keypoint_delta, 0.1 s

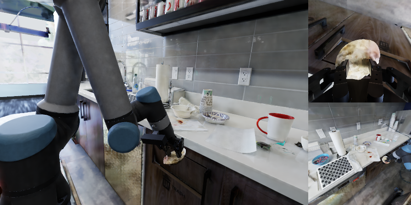R 93 340 566, 39 89 22, -80 22 55, 38. Camera 287, 1 22 98, 100 -4 0

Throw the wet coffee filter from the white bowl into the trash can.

R500527501473507523534490481
